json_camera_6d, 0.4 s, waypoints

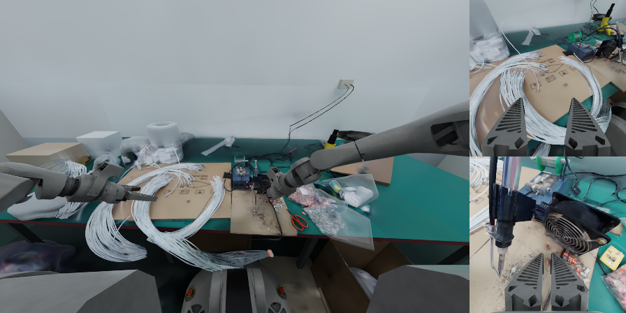R 169 235 734, -25 55 79, 88 -21 43, 19. L -409 172 607, 34 34 88, 88 23 -42, 119. Base. Camera 586, 1 -88 -47
{"right": {"position": [0.169, 0.235, 0.734], "rotation": [-0.402, -0.806, 0.435, 0.880, -0.208, 0.427], "gripper": 0.019}, "left": {"position": [-0.409, 0.172, 0.607], "rotation": [0.347, -0.913, 0.216, 0.875, 0.233, -0.424], "gripper": 0.119}, "base": [0.000, 0.000, 0.000]}

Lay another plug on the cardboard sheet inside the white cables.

{"right": {"position": [0.174, 0.236, 0.731], "rotation": [-0.410, -0.803, 0.432, 0.876, -0.215, 0.432], "gripper": 0.022}, "left": {"position": [-0.408, 0.172, 0.607], "rotation": [0.347, -0.913, 0.216, 0.876, 0.232, -0.423], "gripper": 0.119}, "base": [0.000, 0.000, 0.001]}
